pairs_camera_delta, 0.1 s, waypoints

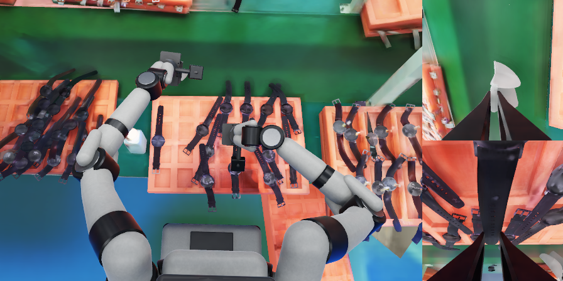R 85 -20 1142, 1 -3 100, -100 -4 1, 18. L -113 -241 1189, 21 -18 96, -12 97 21, 8. Camera 1171, 1 -31 -95

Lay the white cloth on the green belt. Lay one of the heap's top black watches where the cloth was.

R: position x=-13 y=+7 z=+10 rotation rx=+0.3 ry=+0.1 rz=-0.6 grip=-7 | L: position x=+6 y=-26 z=+25 rotation rx=-1.0 ry=+1.1 rz=+1.7 grip=-8
